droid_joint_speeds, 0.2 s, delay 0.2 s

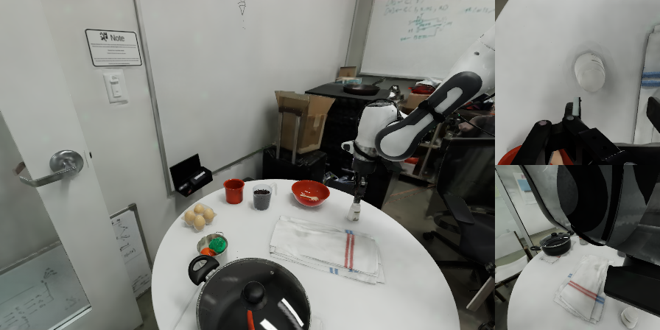R joints -49 62 20 -94 -37 149 -24, 559 -306 114, -1 -1 -100, -32 95 0, 68. Camera 446 528 617, 53 -72 -45, -80 -60 1

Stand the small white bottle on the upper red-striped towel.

[-0.05, -0.01, 0.00, 0.01, 0.01, -0.01, -0.06, 0.15]
